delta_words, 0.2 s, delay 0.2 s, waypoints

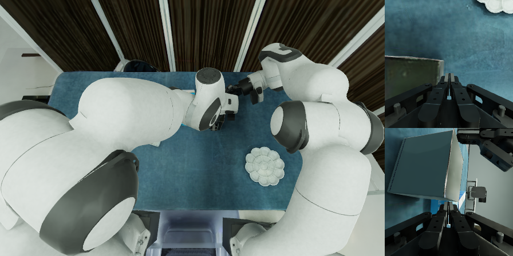R 126 775 470, -91 33 -27, -32 -94 -8, 1. L 103 757 334, 18 98 -2, -12 1 -99, 1. Camera 870, 0 92 38, 100 0 0

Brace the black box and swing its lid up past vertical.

R up 2 near 15 tipaway 2 tipright 1 close 1 L left 1 away 2 tipaway 0 close 1
